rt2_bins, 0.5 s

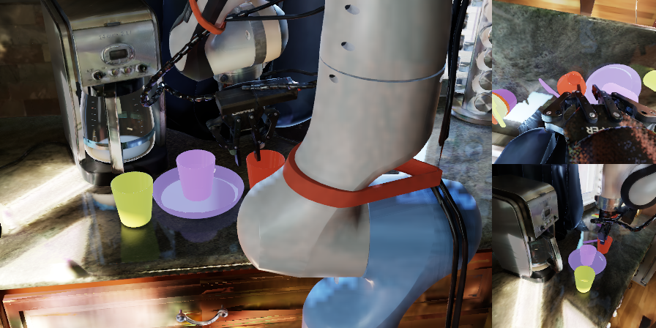R 474 71 100, 2 -11 -99, -18 98 -11, 34. Camera -485 170 639, 86 -9 -50, -10 -100 0

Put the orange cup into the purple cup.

0 128 128 125 129 127 127 156
